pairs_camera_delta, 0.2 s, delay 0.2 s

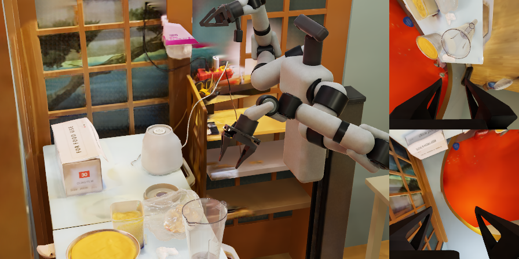R 37 -367 2100, -90 42 -7, 16 18 -97, 89. L 98 89 1711, -42 90 6, 90 42 11, 49. Camera 1203, 0 -90 -44

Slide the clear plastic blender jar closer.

L: position x=-26 y=+87 z=+35 rotation rx=+12.7 ry=-9.4 rz=-23.5 grip=+1
